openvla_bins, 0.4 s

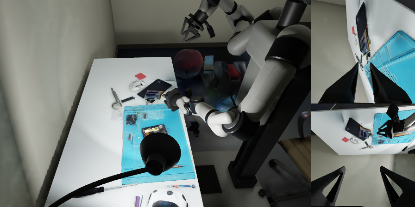R 135 -318 964, -58 61 54, 1 67 -74, 89. L 48 -29 1066, -53 -13 84, 27 91 32, 30. Camera 762, 0 -74 -67

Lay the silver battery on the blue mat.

128 128 128 128 128 128 253 120 133 143 131 125 128 86
